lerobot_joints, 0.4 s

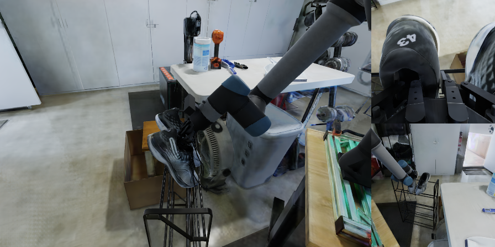R joints -176 -58 121 -190 -75 -18, 612 244 -29, 57 30 -76, 47 -88 0, 20. Camera 343 667 382, 40 -73 -56, -87 -50 2
{"j1.pos": -175.8, "j2.pos": -58.4, "j3.pos": 120.8, "j4.pos": -190.1, "j5.pos": -75.0, "j6.pos": -18.5, "grip.pos": 24}

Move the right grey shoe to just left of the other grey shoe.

{"j1.pos": -176.2, "j2.pos": -60.2, "j3.pos": 122.1, "j4.pos": -189.5, "j5.pos": -74.8, "j6.pos": -18.8, "grip.pos": 41}
